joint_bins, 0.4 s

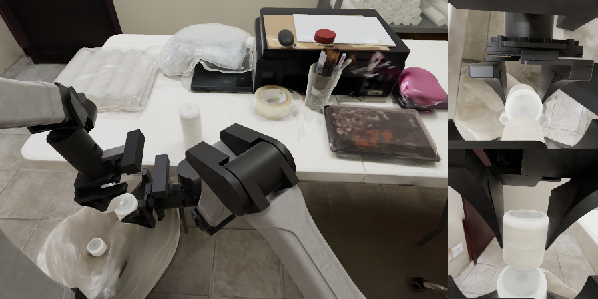R joints 43 149 66 79 -56 -6, 275 239 -44, -16 99 -4, 99 16 4, 51. L joints 14 98 60 -54 13 93, 271 277 18, 1 -23 -97, -98 -19 3, 52. Camera -19 -16 514, 67 5 -74, 7 -100 -1

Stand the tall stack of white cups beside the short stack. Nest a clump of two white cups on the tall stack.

128 128 128 127 127 128 166 122 130 122 137 128 121 164
